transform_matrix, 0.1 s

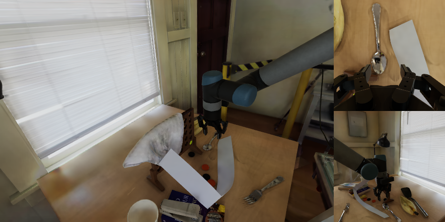R 509 -270 99, -4 -9 -100, -90 44 0, 55. Camera 567 374 581, 20 -86 -48, -98 -17 -10
matrix: -0.437 -0.898 -0.044 0.509 -0.894 0.439 -0.089 -0.270 0.099 0.001 -0.995 0.099; gripper: 0.055

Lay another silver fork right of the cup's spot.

matrix: -0.380 -0.924 -0.039 0.528 -0.920 0.382 -0.092 -0.284 0.100 0.001 -0.995 0.101
